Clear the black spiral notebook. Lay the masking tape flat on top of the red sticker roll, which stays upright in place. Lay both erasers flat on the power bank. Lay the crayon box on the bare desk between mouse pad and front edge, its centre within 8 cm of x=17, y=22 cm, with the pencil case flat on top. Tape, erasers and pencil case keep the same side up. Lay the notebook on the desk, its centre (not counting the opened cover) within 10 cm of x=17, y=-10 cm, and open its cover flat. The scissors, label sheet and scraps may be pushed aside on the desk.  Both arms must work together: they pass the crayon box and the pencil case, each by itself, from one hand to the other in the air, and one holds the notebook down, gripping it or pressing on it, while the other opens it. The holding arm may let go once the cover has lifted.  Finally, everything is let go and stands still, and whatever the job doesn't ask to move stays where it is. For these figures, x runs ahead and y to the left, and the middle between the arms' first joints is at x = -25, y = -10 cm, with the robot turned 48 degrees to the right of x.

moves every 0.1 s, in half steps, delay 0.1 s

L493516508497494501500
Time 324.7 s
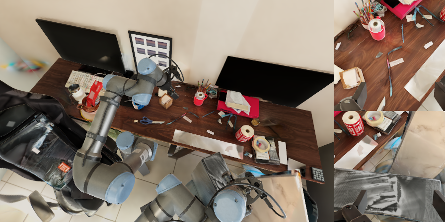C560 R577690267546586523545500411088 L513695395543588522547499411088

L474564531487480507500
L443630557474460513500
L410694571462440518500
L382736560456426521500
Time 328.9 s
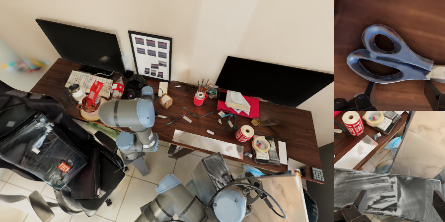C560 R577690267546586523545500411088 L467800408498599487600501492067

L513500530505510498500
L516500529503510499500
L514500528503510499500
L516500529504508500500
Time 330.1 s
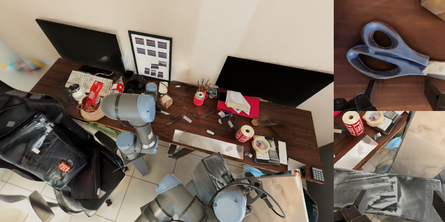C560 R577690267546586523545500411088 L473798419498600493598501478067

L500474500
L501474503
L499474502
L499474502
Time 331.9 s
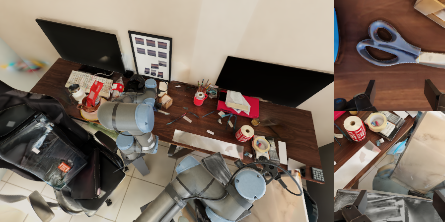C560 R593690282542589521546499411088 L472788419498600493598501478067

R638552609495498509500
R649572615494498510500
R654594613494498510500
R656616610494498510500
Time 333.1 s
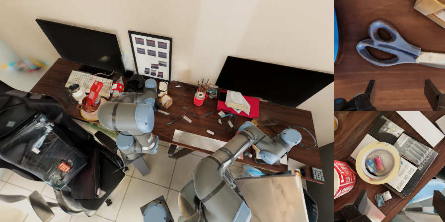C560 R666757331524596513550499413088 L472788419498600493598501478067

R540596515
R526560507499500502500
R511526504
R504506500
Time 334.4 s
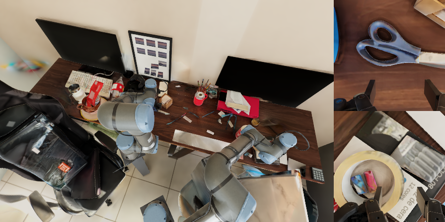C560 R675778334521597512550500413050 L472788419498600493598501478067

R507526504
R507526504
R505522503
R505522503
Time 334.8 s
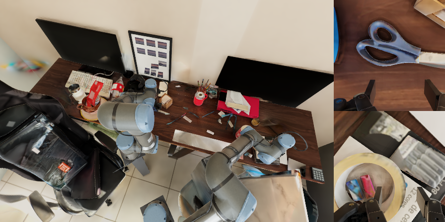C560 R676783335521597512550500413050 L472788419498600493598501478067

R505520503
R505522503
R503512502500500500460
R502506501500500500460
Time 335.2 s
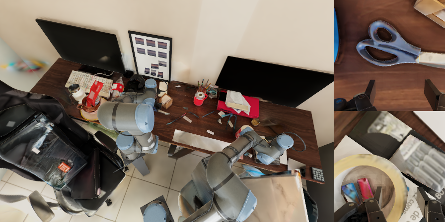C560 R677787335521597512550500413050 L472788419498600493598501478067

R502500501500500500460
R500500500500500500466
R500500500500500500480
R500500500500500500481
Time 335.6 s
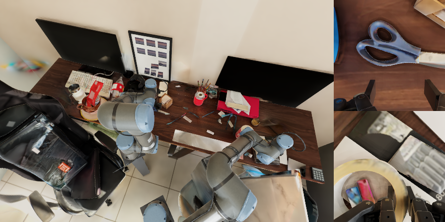C560 R677787335521597512550500413020 L472788419498600493598501478067

R500500500500500500481
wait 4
R500494500
R500486500
R500476500
R502468501
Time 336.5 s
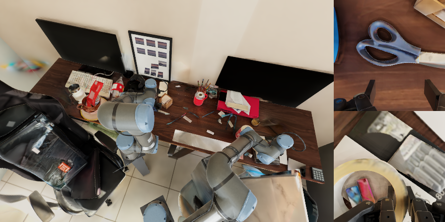C560 R677787335520597512550500413020 L473788419498600493598501478067

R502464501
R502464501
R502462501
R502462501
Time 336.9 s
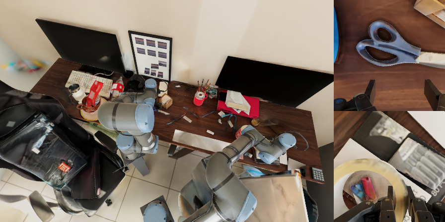C560 R676782335520597512550500413019 L473788419498600493598501478067

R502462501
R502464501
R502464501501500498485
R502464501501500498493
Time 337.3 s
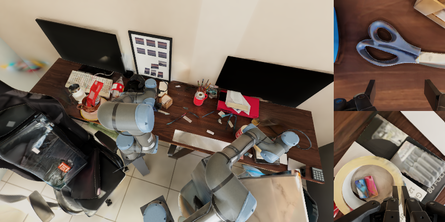C560 R677776335520597512550500413004 L473788419498600493598501478067

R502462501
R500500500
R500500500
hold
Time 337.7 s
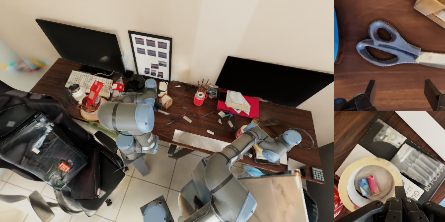C560 R677773335521597512550500413000 L473788419498600493598501478067

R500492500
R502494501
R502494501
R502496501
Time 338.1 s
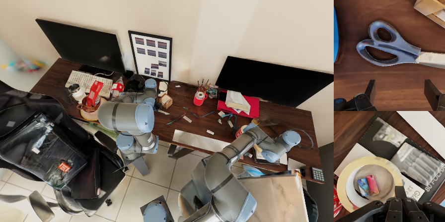C560 R676773335521597512550500413000 L473788419498600493598501478067

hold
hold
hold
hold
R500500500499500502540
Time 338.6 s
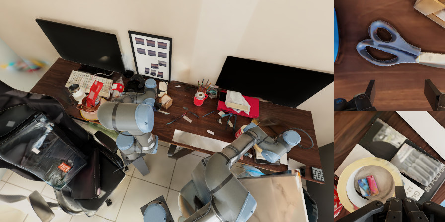C560 R677773335521597512550500413000 L472788419498600493598501478067

R500500500499500502540
R500500500500500500540
R498506499500500500537
R498504499500500500525
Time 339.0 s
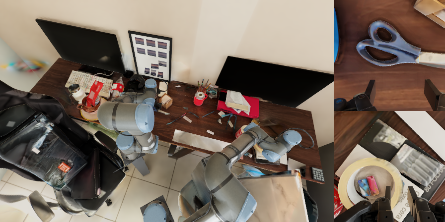C560 R677772335521597512550500413031 L472788419498600493598501478067

R500498500500500500512
hold
hold
hold
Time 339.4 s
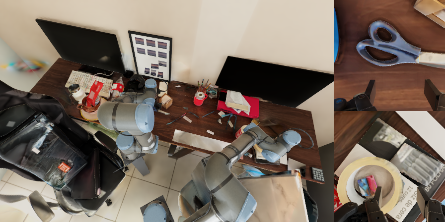C560 R677773335521597512550500413050 L472788419498600493598501478067

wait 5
R500510500
R498522499
R498532499
R497538498
R498536499
R498536499
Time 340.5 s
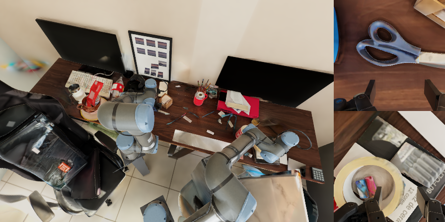C560 R677776335521597513550500413050 L472788419498600493598501478067

R500534500
R500534500
R502532501
R502532501
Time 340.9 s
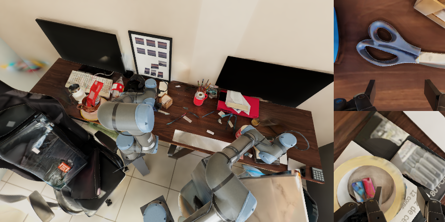C560 R677781335521597513550500413050 L472788419498600493598501478067

R502530501
R503528502
R502520501499500502460
R500512500499500502460
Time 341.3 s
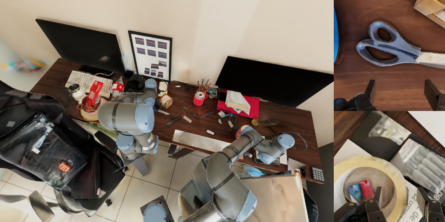C560 R677785336521597512550500413050 L473788419498600493598501478067

R500506500500500500460
R498506499500500500466
R498506499500500500481
R497506498499500502482
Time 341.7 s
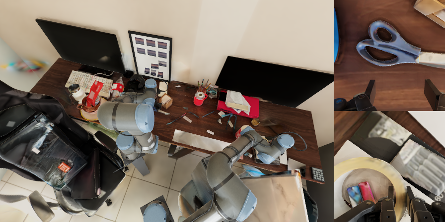C560 R678786336521597513550500413018 L473788419498600493598501478067

R497506498499500502482
R497506498
R499504497
R499504497
R499504497
R499498497
R499490497
R499480497
R502472501
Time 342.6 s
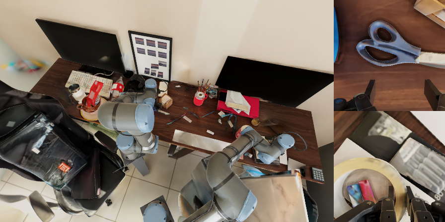C560 R677786336520597512550500413018 L473788419498600493598501478067

R503466502
R503464502
R502462501
R502462501
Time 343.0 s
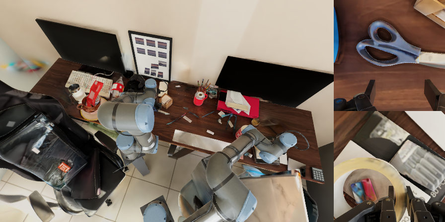C560 R677781336520597512550500413018 L473788419498600493598501478067

R502464501
R502464501
R502462501
R502462501
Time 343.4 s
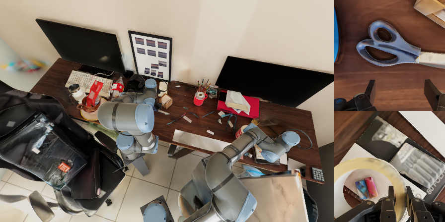C560 R677775335520597512550500413018 L473788419498600493598501478067

R503462502
R503464502
R502462501
R502462501
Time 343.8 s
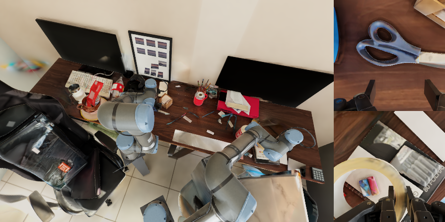C560 R677770336520597512550500413018 L473788419498600493598501478067

R502462501
R502464501
R502476501
R502486501
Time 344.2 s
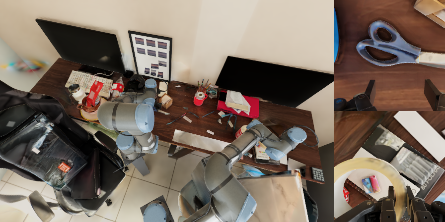C560 R677764335520597512550500413018 L473788419498600493598501478067

R501494503
R502494501
R502494501
R502494501
R502496501
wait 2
R449500550
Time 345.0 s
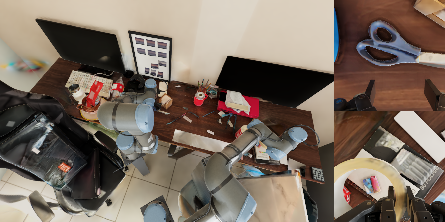C560 R678763336521597512550500413018 L473788419498600493598501478067

R351500632
R308502659
R373502596
R463502525
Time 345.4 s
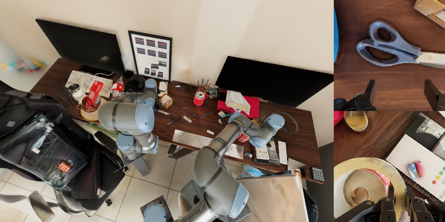C560 R654763356521597512550500413018 L473788419498600493598501478067

hold
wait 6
R486504508
R460504523
R448500531
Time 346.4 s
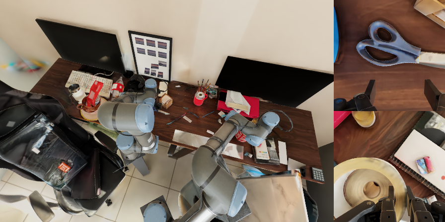C560 R650764358521597512550500413018 L473788419498600493598501478067

R468496521
R492496507
hold
hold
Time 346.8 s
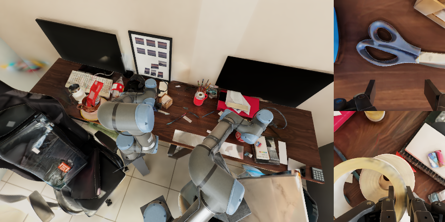C560 R645764361521597512550500413018 L473788419498600493598501478067

hold
R516498493
R544496479
R554498473
R535502483
R509504496
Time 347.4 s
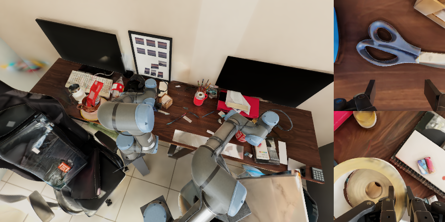C560 R652763358521597512550500413018 L472788419498600493598501478067

hold
hold
hold
hold
hold
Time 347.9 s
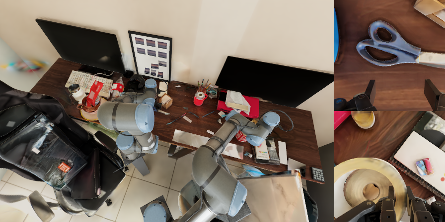C560 R652764357521597512550500413018 L472788419498600493598501478067

hold
R500508500
R500516500
R499522502
R497524501
R497516501500500500523
R497512498499500502522
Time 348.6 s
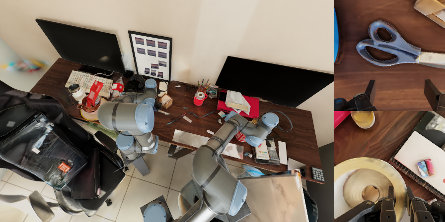C560 R653766358521597513550500413018 L472788419498600493598501478067

R497508498499500502522
R497506498500500500515
hold
hold
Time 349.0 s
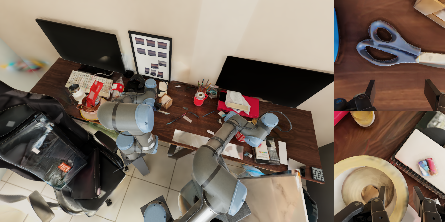C560 R652768358521597513550501413040 L472788419498600493598501478067

R500496500
hold
hold
hold
hold
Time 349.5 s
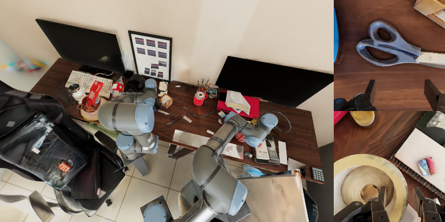C560 R652767358521597513550500413040 L472788419498600493598501478067

hold
R500488500500500500540
R500478500500500500540
R500470500500500500540
R500468500500500500535
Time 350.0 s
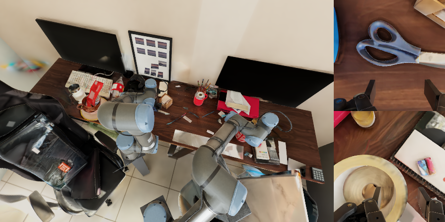C560 R652765358521597513550500413059 L472788419498600493598501478067

R500468500500500500522
R502468501500500500510
R502470497
R503470495
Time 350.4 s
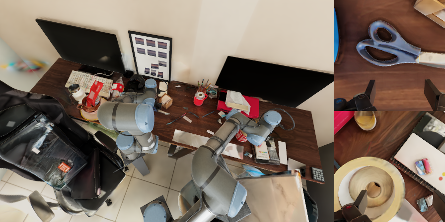C560 R652759358521597513550500413087 L472788419498600493598501478067

R507472488
R509474484
R510474483
R507474483
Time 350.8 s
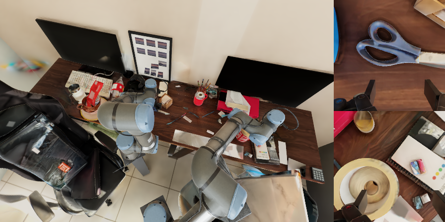C560 R653754356521597513550500413087 L472788419498600493598501478067

R509474484
R507474483
R509474484
R509476484
